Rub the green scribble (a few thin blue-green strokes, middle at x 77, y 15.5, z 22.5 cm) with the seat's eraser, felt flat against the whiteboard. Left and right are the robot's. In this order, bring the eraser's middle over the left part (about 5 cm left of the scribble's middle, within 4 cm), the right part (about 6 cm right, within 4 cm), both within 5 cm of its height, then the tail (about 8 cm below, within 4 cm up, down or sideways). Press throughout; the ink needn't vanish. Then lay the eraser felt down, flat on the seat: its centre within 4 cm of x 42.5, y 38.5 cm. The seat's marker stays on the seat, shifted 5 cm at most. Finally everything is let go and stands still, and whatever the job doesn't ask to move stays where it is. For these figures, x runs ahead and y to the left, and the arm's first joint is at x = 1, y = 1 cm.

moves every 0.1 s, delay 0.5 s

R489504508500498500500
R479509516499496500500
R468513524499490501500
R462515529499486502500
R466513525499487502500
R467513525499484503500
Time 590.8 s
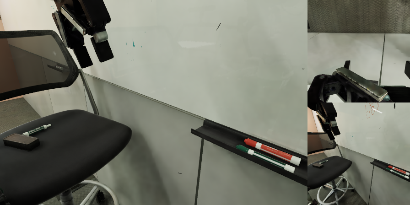C523 R478521330532594494439526575084e376421255

R466514525498481503500
R472512521498483503500
R470513523498481503500
R468514525498480503500
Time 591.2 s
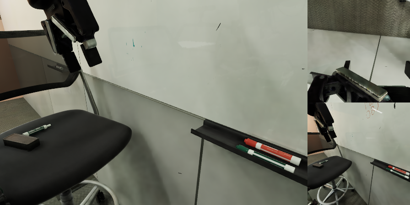C523 R469525337532595495431527567084e377421254

R473512521498483503500
R470514523498481504500
R468515525498480504500
R473513522498482503500
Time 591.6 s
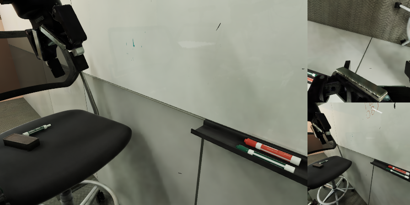C523 R461528343531595497421527555084e379421253

R470514523498481503500
R468515525497480504500
R472513521498483504500
R470514524497482504500
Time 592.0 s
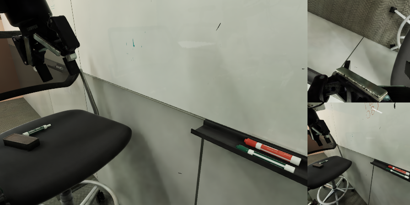C523 R452532350529596501411526537084e383420254

R468515526497480504500
R473512524498483503500
R471513527497482503500
R469514529497480504500
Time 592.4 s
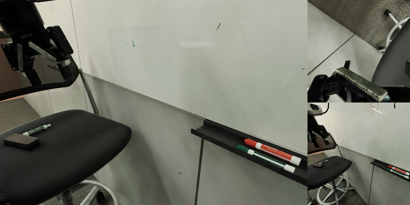C523 R443537356526596503405525520084e386419256

R473512526497483504500
R471514528497481504500
R469516530497480504500
R473513526498483503500
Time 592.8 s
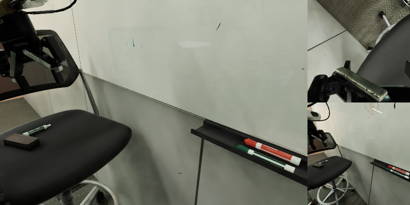C523 R435541361524597505403524502084e390417261

R470515527497482504500
R468517529497480504500
R473514526497483504500
R471516528497482504500
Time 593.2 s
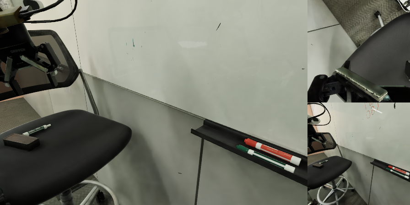C523 R427545367521598506403521486084e393416266

R469518529497480504500
R473515526498483503500
R470518527497482504500
R468519529497480504500
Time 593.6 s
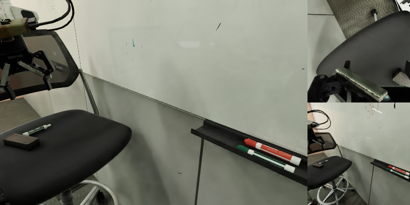C523 R418550374517598507408518466084e396416275

R473516526497483503500
R471519528497482504500
R469521529497480504500
R473518526498483503500
